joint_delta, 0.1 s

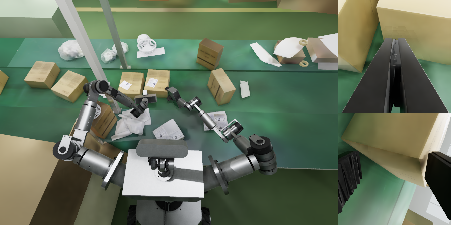R joints 146 -96 -107 -51 14 37 -85, 610 17 70, 73 46 -50, 35 37 86, 63. L joints -14 76 47 -93 -46 55 -142, 576 180 74, 72 10 -69, 15 -99 1, 0. Camera -190 -36 1198, 48 3 -87, 4 -100 -2

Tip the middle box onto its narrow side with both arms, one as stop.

R491494512496493505519499 L512508503512503495498500
